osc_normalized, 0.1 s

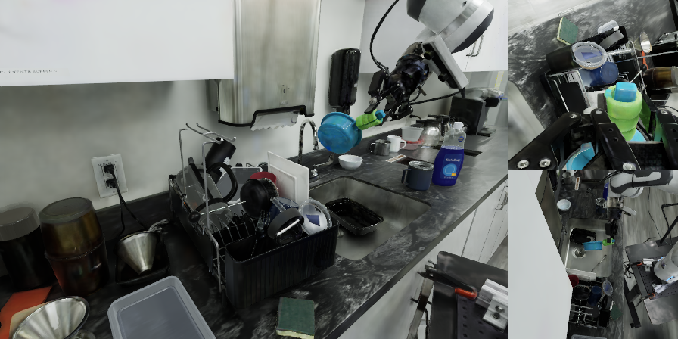R 380 -137 519, 27 74 -61, 55 41 73, 36. Camera 244 552 622, 55 -76 -35, -81 -58 -1

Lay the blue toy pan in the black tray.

[0.006, -0.141, -0.114, -0.124, -0.004, 0.007, 0.99]
